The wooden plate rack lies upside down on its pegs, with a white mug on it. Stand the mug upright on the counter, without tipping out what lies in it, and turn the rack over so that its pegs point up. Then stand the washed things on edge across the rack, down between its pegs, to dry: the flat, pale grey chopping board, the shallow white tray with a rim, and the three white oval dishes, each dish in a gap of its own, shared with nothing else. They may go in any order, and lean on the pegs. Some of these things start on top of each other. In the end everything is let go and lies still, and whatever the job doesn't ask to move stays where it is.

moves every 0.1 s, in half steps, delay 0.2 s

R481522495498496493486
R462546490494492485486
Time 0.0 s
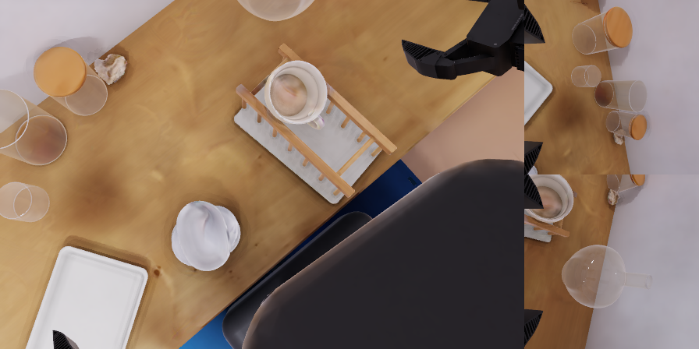C581 R550654328431555546555500583094e630620224 L426660221468559574592499540095e513619126

R452546487493488487488e533508577
R450544489494488488481e527510585
R454554487492488484486
R454550487493490487489
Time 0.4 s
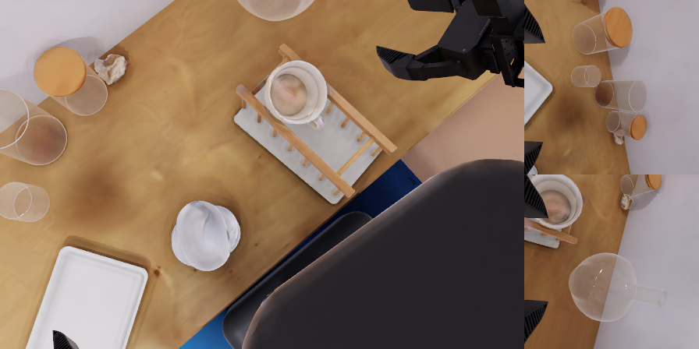C581 R545661327433562542552498585081e634622234 L426660221468559574592499540095e513619126

R453546488494490488482
R455550490494488485485
R456546491494488485488
R472526496496494492495
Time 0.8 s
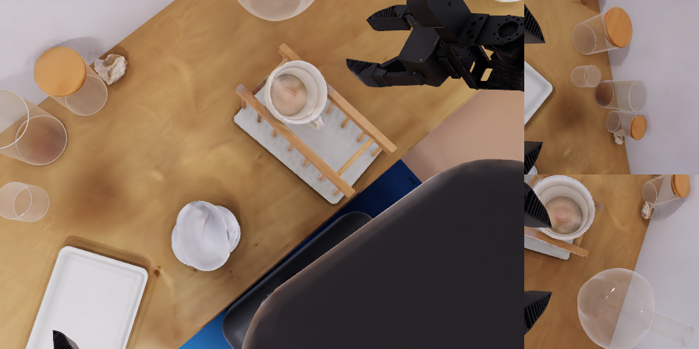C581 R537672324438571534546497589066e634627249 L426660221468559574592499540095e513619126

R477520494497496495485
R479524494498496493486
R478524495497494495489e488508541
R482520496497496495500e491504537
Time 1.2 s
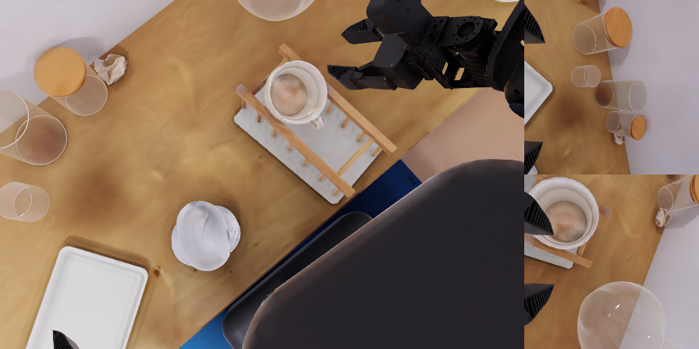C581 R531678323442576529541497591051e630632260 L426660221468559574592499540095e513619126

R489516501499498494500
R488512499498498496500
R491510498
R493508499500498497500
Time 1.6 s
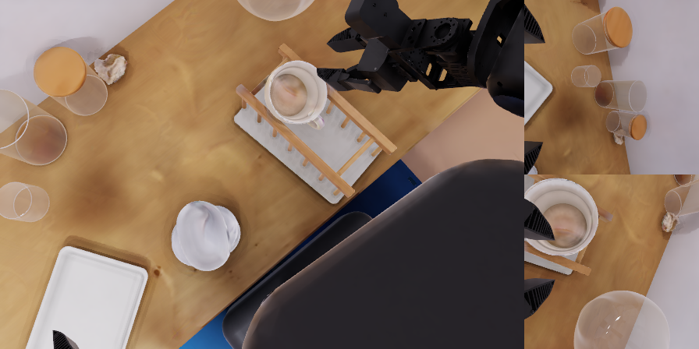C581 R527682322444579526538497592041e627634267 L426660221468559574592499540095e513619126

R494510498e499496520
R494510498500498497500e500496523
R494510501498498496500
R497506500
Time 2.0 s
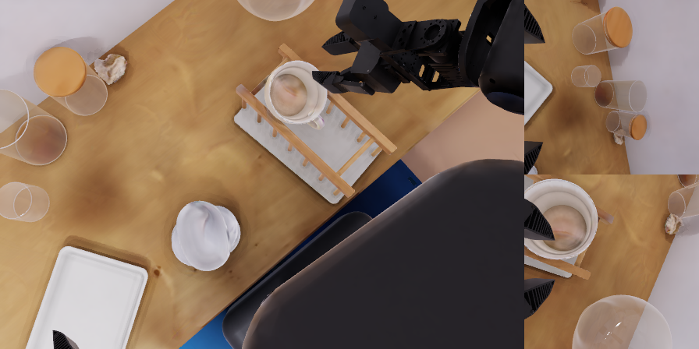C581 R525684322445580525537496593041e626635270 L426660221468559574592499540095e513619126

hold
hold
hold
R485526506
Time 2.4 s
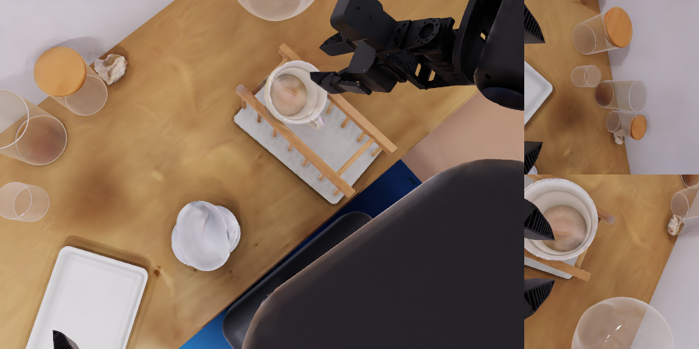C581 R524685322446581524536497593041e625635272 L426660221468559574592499540095e513619126

R469552511
R474546507 Le483474479
R486524502 L510508526495498496495e455490477
R492510504 L521522547488496493495
R492510504 L532514576491498493500
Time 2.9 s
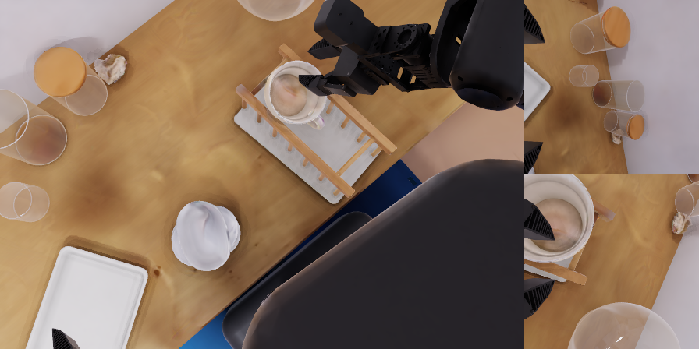C581 R520692323446581524536497593041e622637274 L426660222468560573591499541095e510618125

R495508503 L522504556
R498502503500500500460 L519502556497500498495e439548528
R499500502502500501460 L523516559491496493500e425572556
R499500502500500500469e507492508 L529510576491498493500
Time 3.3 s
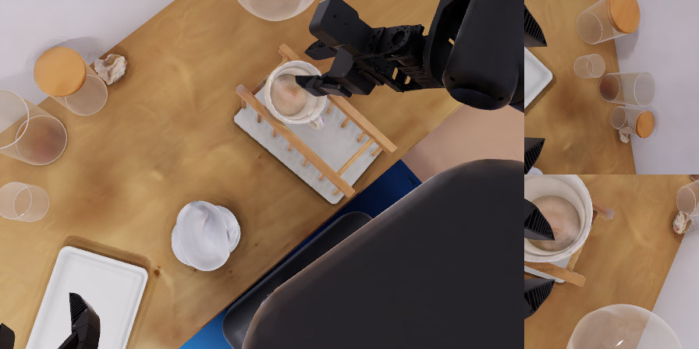C581 R519694323447581524536497593041e622637275 L430663231469566569590498543090e501626127

R502502501500500500489e505492509 L517500556
R502502501500500500490 L518500560500500497495e458556579
R503502500500500500490 L524516560492496494500e427542573
R501502498500502500490 L526516574491496493500
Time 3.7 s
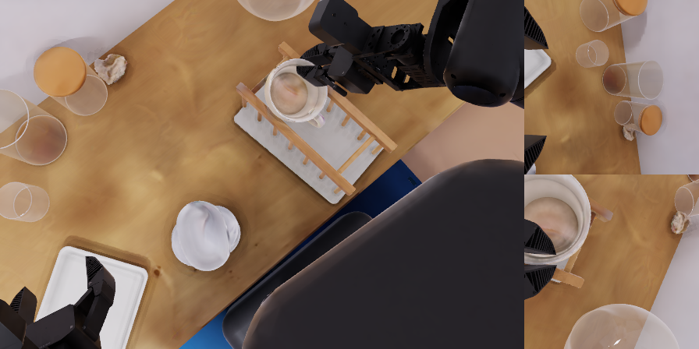C581 R519694324446581524536497593011e622636276 L435667242470572562589497546086e488642143

L514512550491496495500e420512544
L522516556489498491495e422510548
Re505494509 L530524559487496490500
Re504492511 L536524567487496490500
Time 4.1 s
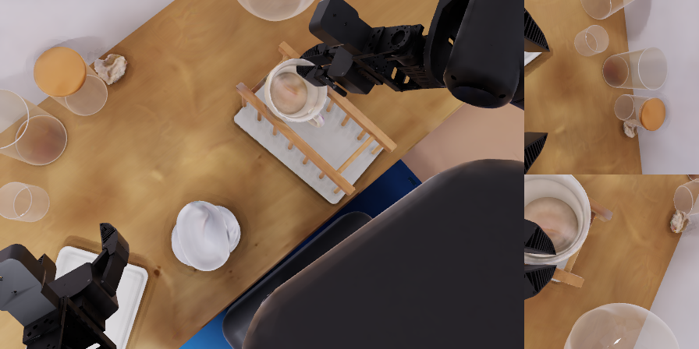C581 R519694324446580524537496593011e622636276 L439669253470577557587496550082e476647154

L528516545491500493500e439490523
R510476497498500499490 L529516541491500493495e438486520
R518450496498500496490 L533522542487496494495
R516428502500500497490 L549526554485496490500
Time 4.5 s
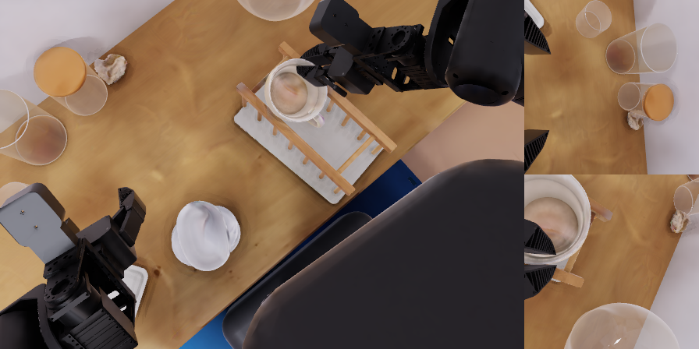C581 R520693323447581524537497593011e623636277 L444673264473582551585495553078e465648164

R500440510 L534516537491498493500e429474525
R505452522500502497490 L529518525488498496494
R519458525494502488490e479486572 L545522533486494492495
R517446539496504486490e493452612 L554526538483496492500e388426574
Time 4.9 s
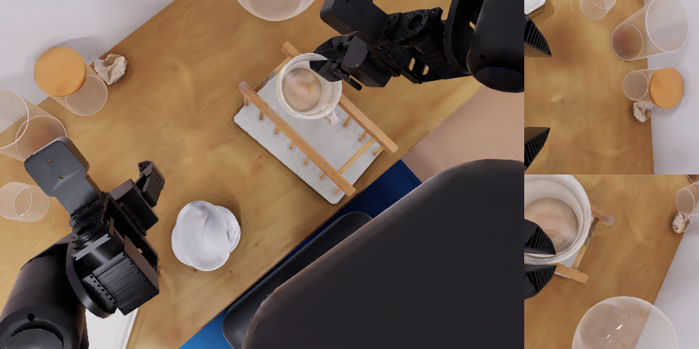C581 R524686323451584521537498593010e621636279 L451676273476586544583494555073e452644172

R520460539497504488490e509440599 L532518520487498497500e428446555
R533470549496504486490e516436584 L532518515487498497494
R544482558496506486490 L548522520485494493494
R548490556496506486490 L557524527482494494495e459446600
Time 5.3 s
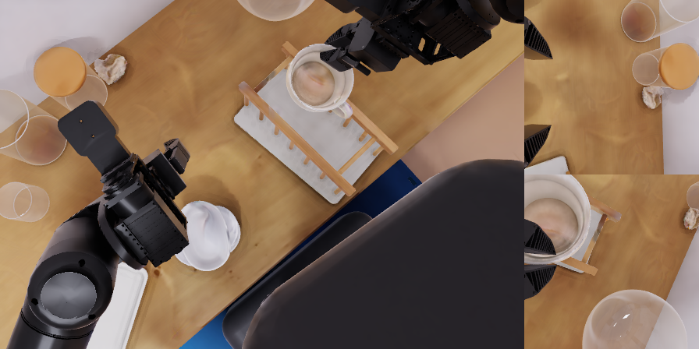C581 R528680326459589517538500593010e620631292 L460679281480591537581494558069e436634184

R528490535496504492490e520444539 L534518514487496497500e473458570
R529494538498502493490e524436537 L534516512487496497495
R537502540496502492490 L551522510483494492495
R548504548496504489490 L564522515483494492500
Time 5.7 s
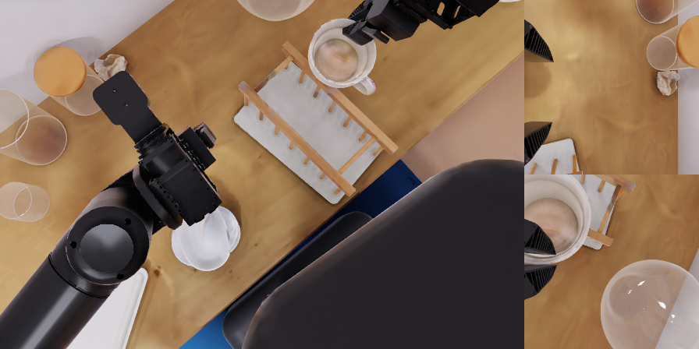C581 R536679334467593515540499591010e622622301 L469682286483594531579494561064e430627198

R529498531497502495490e515442527 L536516506487494497500e501472557
R525504533499502494490e517434526 L539516503487494497494e509480553
R534518534496502492490 L549520506487494494495
R542526541496502492490 L567522505483494492500
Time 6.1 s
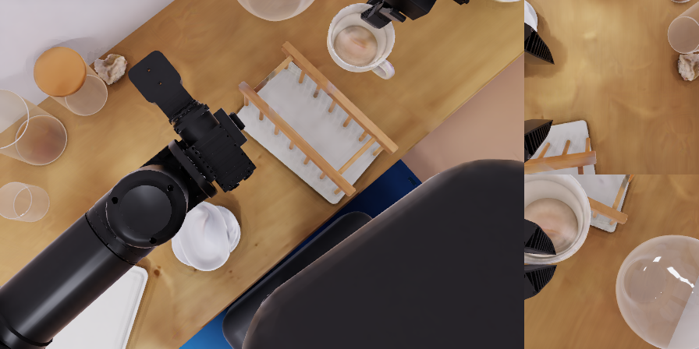C581 R545681341473596512541500591010e626611306 L481685290487597522577495564059e432623213

R524510531e506450518 L540518498487494494500e517484546
R520520523500502497490e505454517 L538516500487494497494e520484546
R526538525 L548518504485492496495
R528542530498502496490 L565520505483494492500
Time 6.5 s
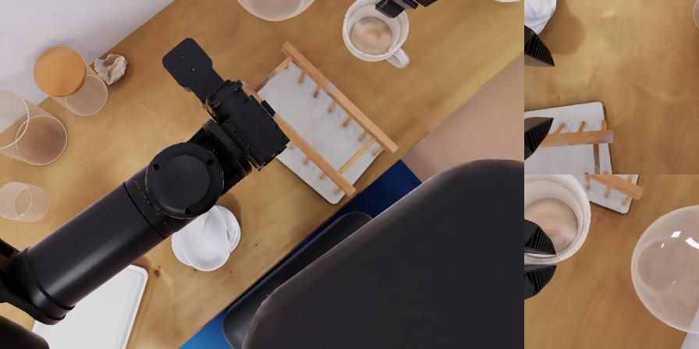C581 R551685347477597510542500591010e628602309 L492688292492598516575495566055e437621222

R517526521 L540518498485494496500
R509520517 L530514498488494496494e520482536
R506518518 L531514496488494496494e516474538
R512520517 L523512500490496500500
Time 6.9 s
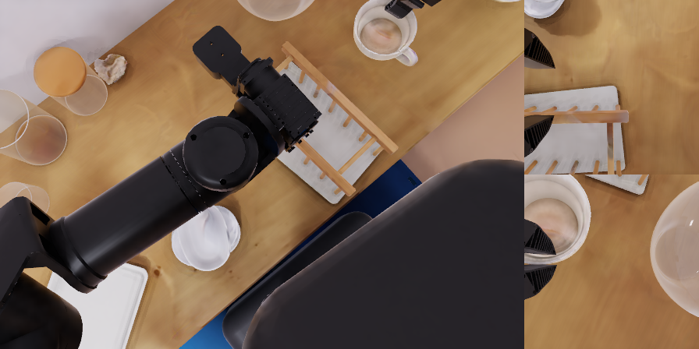C581 R557694351481598508542501591010e627601310 L502690295495599509573498568051e444622230

R507516513 L520512498491496498500
R503510512500502500490 L517510495491496498500
R500506510 L515510491491496498500e507472526
R496502512 L511508493493496499500e502464527
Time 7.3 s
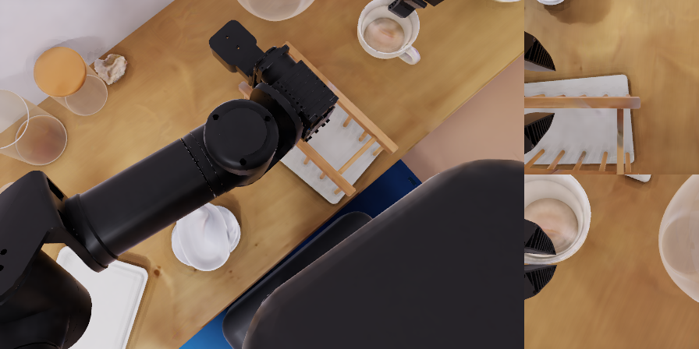C581 R560699354481598508542501591010e627601310 L509692297498600504572499570045e448618237

R496500512 L498506496495496503500
R494500511 L501508493494496501500
R495500509 L505508491493496499500
R497500510 L506508489493496499500e503480515
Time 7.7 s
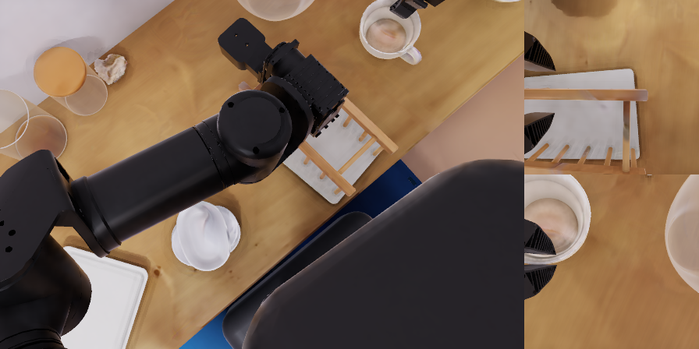C581 R561701355482598508543501590010e627602310 L512692297499600503571499571045e450614241

R495498509 L506508489493498499500e502476517
R497496508 L495504493
R492494507 L493506492
R492492507 L493506489
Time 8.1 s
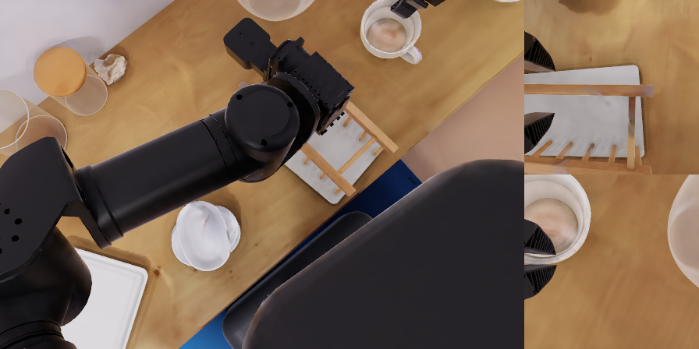C581 R562702355482598508543501590010e627602309 L514693297500600501570499571045e451612243

R492492507 L493504489
R492492507 L493504489
R495494506 L494504488
R496494505 L493504492
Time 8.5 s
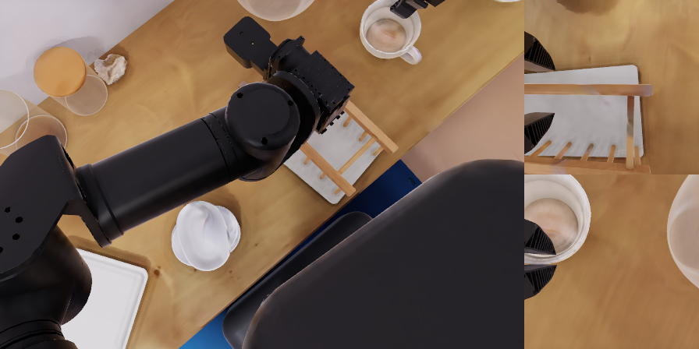C581 R562702355481598508543501590010e627602310 L514693298499600501571500571045e451611243

R496496502 L497504495
L498502496
hold
hold
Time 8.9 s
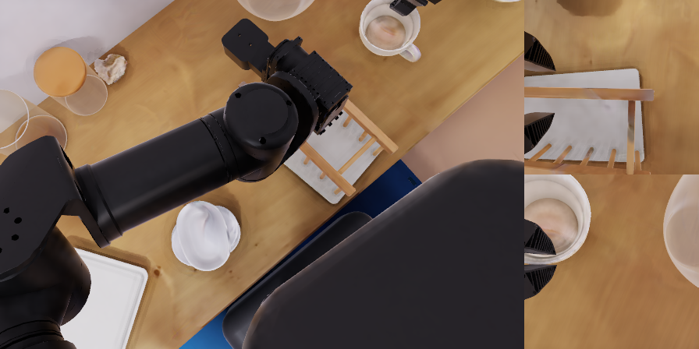C581 R561701356481598509543501590010e627602310 L514693297499600500570501571045e451612243

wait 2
R498510499499498502490 L503530500
R498520499498498503490 L506560502500502500500
R502520497 L506554499
R504522498499500504490 L503530500
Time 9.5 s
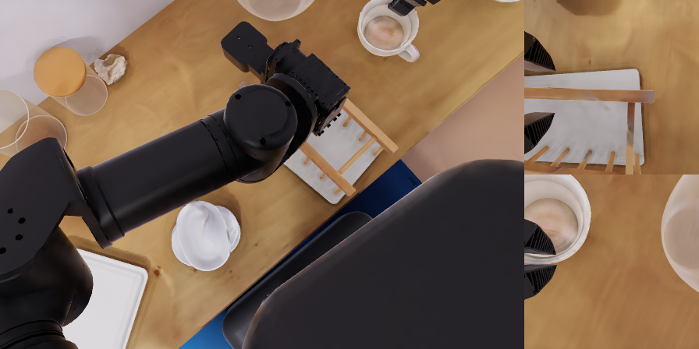C581 R561702356480598508542501591010e627602310 L514697297499600499570501572045e451613243

R501526498499500507490 L502518504
R508522496498500503520 L503512502500502500460
R508510496497500500520 L503504502500500497460
R504504498498500499518 L503498505501500498464
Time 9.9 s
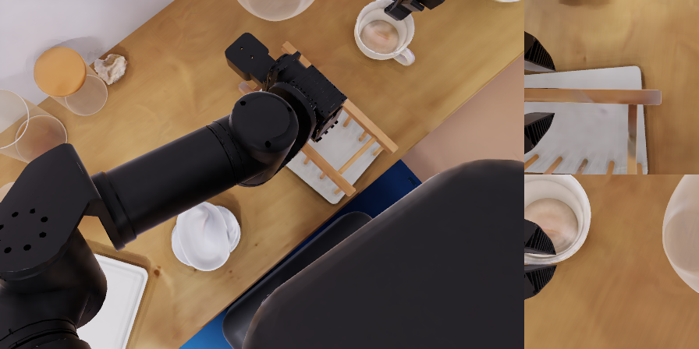C581 R560706356476597507542504591011e627603309 L514704296499600499571502571041e453616242

R506504499498500499508 L502498504501500498483
R506504499 L502498504500500500487
R506504499 L502498504500500500487
R504502498 L502498504500500500487
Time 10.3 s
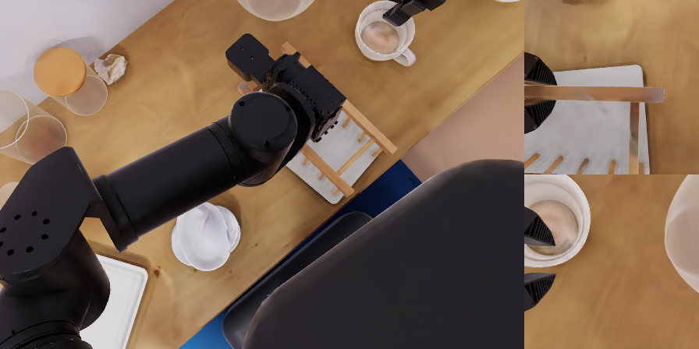C581 R560707356475597506541505591029e627604309 L514704296499600499571501571014e454617242

R503502500
R505472497
R505440494498500503500
R502422497499498507500
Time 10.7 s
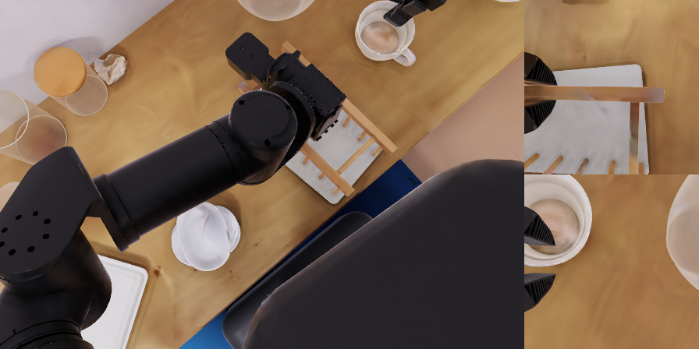C581 R561707356476597506542505591029e627604309 L514704296499600498571502571014e454617242

R502454497
R494476485493498509500e510470497 L497470500512504494490
R481480470485498522500e525522469 L492440501521508489490
R481476480488498521500 L488438503520508491490
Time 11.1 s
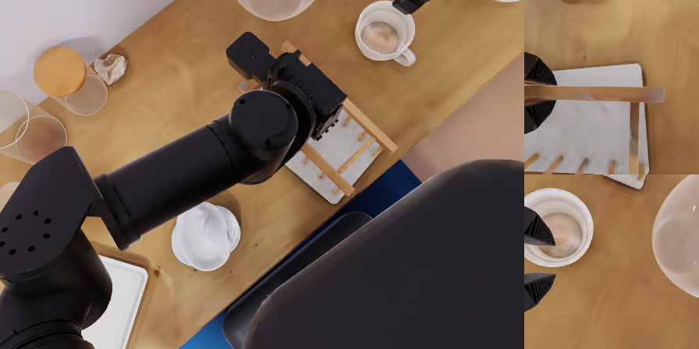C581 R561695354471596504541508591029e630589311 L514703297500600500571500570014e453617241

R481476472486500524500 L476458504524510489490
R471470469484498530500 L468474502531514484490
R469468465481498534500 L450482499532514482490
R471466469481498534500 L455482495531514484490
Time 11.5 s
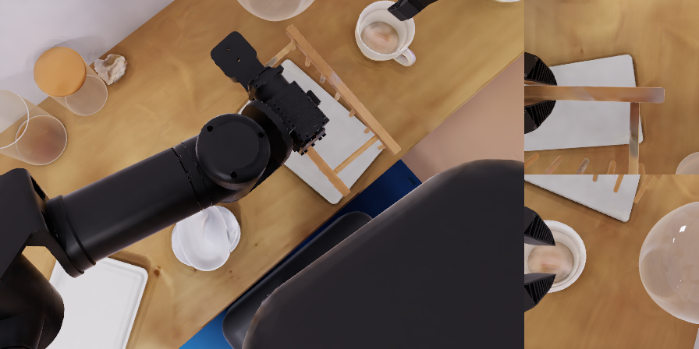C581 R557690349456589493537525590029e634593305 L511693298509598517575482563014e441614234

R472468470481498534500 L454482494531514484490
R472470470482498532500 L455482495531514484490
R472468470482498532500 L452482496531514484490
R473470466480498532500 L455482495531514484490e463494415
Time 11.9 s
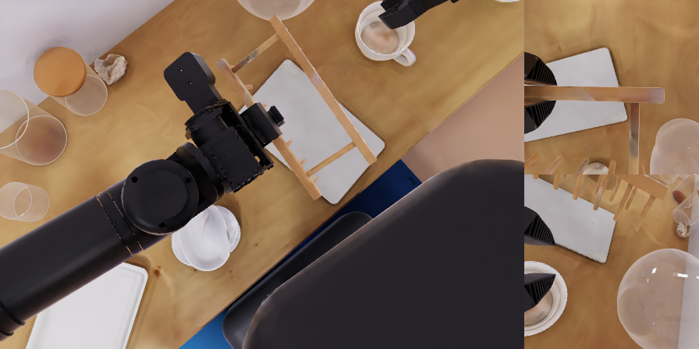C581 R550683341436574481526545586029e638598298 L503689298525589538577458548014e428611218

R469470462480498532500 L452482496531512484490e472496416
R463468460481498534500 L456482498532512482490
R456470455482498532500 L458484498528512484490
R454472451483498528500 L458490495524510486490
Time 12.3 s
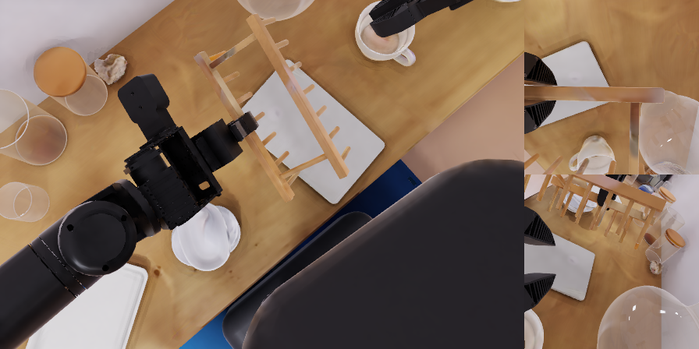C581 R545678335423557471514559579029e638601296 L496685298538576552575442530014e421609204

R461476459488498521500 L468494495519506489490
R459476458490498520500e495534478 L470496496517506491490
R453476453488498521500e493540477 L474492497519508489490
R447474445488498521500 L467494497519508489490
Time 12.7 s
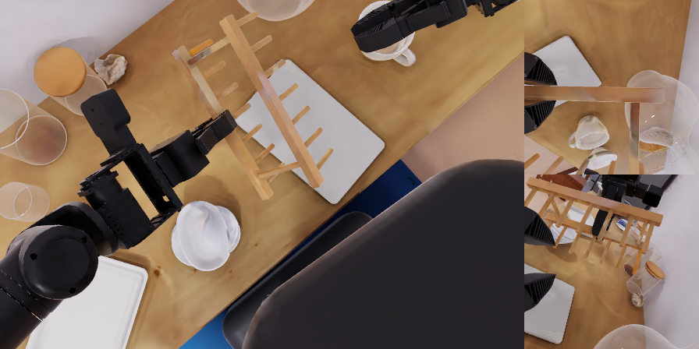C581 R536672325414536464499570572030e638607292 L488681298551559563570429510014e418607193

R465482467493498515500 L478498495511504493490
R466482466494498513500 L478498495509504495490
R457480458492498517500 L478490495517508491490
R448476443488498519500 L467494497520506491490e505514478
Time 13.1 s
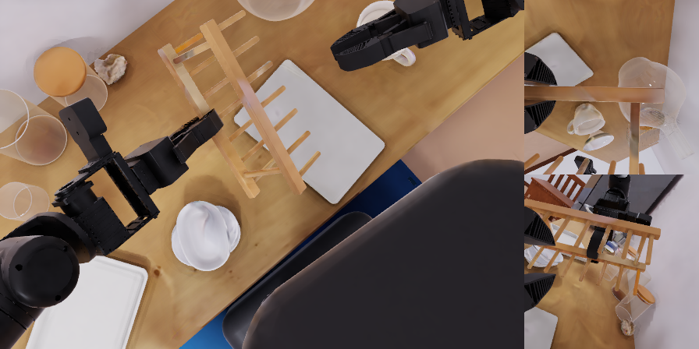C581 R528668317411523461490574567029e636614288 L484679298558548566565424498014e418607190

R464482464493498512500 L477500497511504493490e505514484
R464482464494498513500 L478494498512504491490
R457478458492500517500 L476484501519506489490
R449476445490498520500 L467490500520506491490
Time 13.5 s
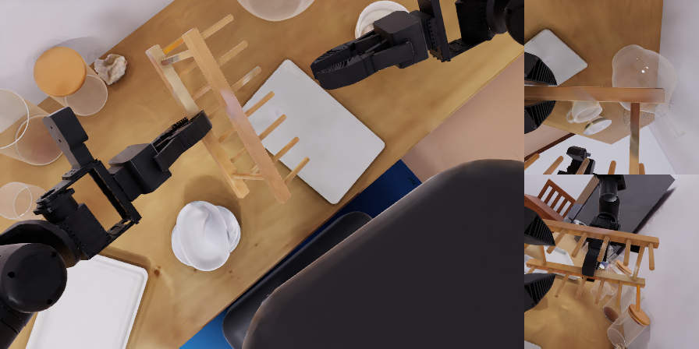C581 R520665308409511459482576562030e634619285 L480677298564537567560421486014e418609187

R464482464493498515500 L476496499513504493490
R465484473493498515500e478534483 L476494501513506493490
R463484476492498514500 L479488501519508489490
R464486474492498514500 L472490503517506491490
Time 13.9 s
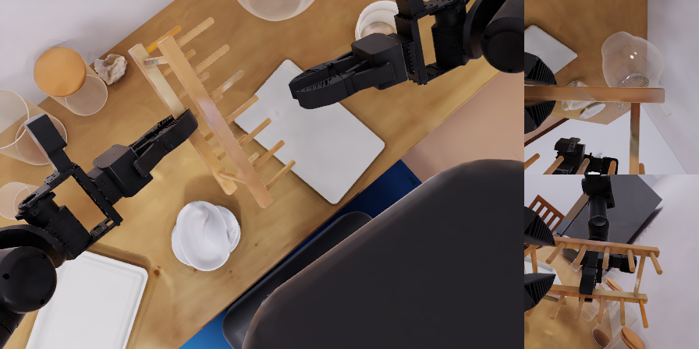C581 R512662300409499458473577557030e631625281 L475675298569524568554420473014e419610187

R475490483494500511500 L480496499512504494490
R479492488495500509510 L483494502512504494490
R479492491495500509510 L484492500512504494490
R481492492495500509508 L486494502509504495490
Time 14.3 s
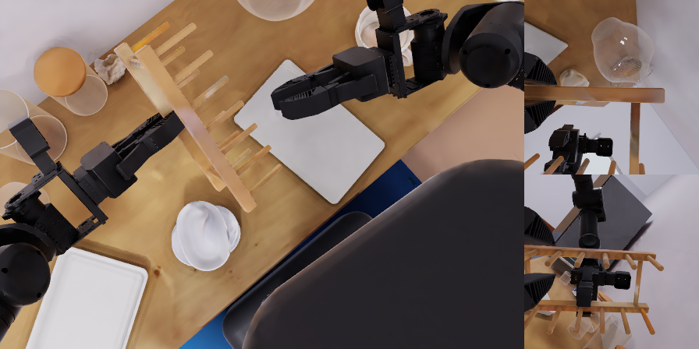C581 R506660296410490458466578553031e627631279 L471673298574512567548421462014e420612189

R485496493497498508500 L487494500508502496490
R488496496 L492496501508502496490
R488494499499500504500 L493496499507502495490
R490494497498500506500 L493496499505502497490
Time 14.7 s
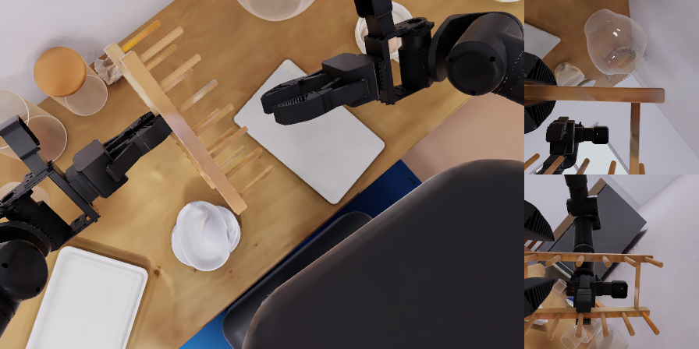C581 R503659294411484458462578551039e624634278 L468672298576506565544422456014e421614191

R488496496498500506500 L492494501505502497490
R490498497 L492494501505502497490
R494496498 L496496502
R497496500
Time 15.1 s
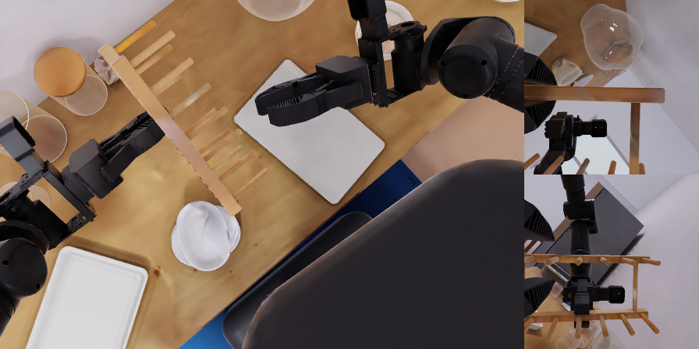C581 R501658293411481458460577550039e622636277 L467671297577501564541423452014e422615192

hold
hold
hold
hold
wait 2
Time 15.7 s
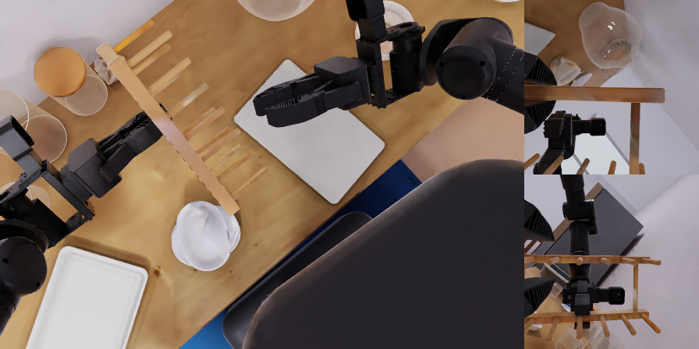C581 R501658293411481458460577550039e622636277 L467671298577500564541423451014e422616192

hold
R473494489
R446488478
R433482465498498503500
R461488479
R462490477
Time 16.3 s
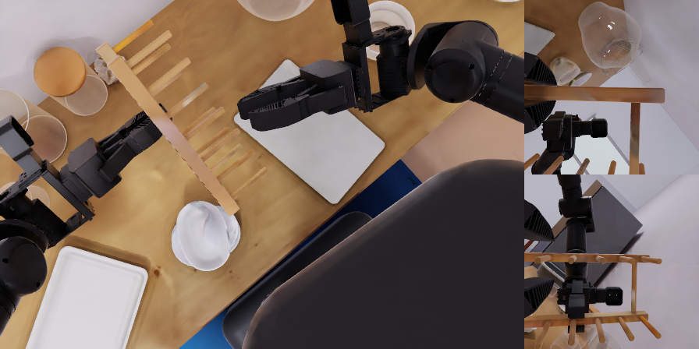C581 R494656291411481458460577550039e619639277 L467671298577500564541423451014e422616192

R447490473
R448486469
R448486472
R442488470
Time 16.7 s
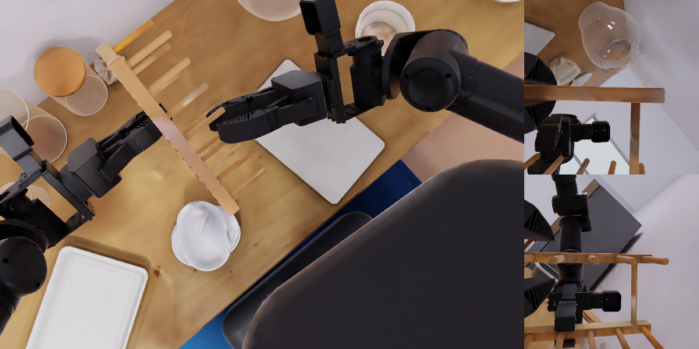C581 R484654286411480458459577549039e612643276 L467671298577500564541423451014e422616192

R450486470
R477494484500498500461
R495500496501498498461
R500504500501500498470e496504492
